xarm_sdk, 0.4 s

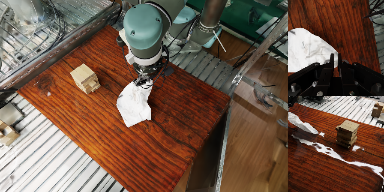R 423 106 154, -31 -11 -94, -93 26 28, 10. Camera 777 332 749, -41 -28 -87, -62 78 3
arm.set_servo_cartesian([423.0, 106.3, 154.0, 163.7, -10.6, -102.4])
arm.set_gripper_position(100)

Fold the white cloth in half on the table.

arm.set_servo_cartesian([360.7, 117.2, 89.1, 177.5, -16.8, -106.9])
arm.set_gripper_position(0)
